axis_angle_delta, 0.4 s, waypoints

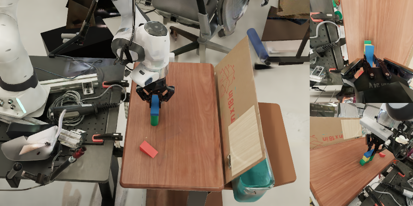R 480 -1 75, 0 0 -100, 100 2 0, 30. Camera 546 -842 1080, -5 64 -76, 100 8 0

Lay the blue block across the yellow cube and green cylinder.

position: -0.2 -0.1 0.3; rotation: 0.74 -0.10 -0.66 0.2; gripper: 0.0
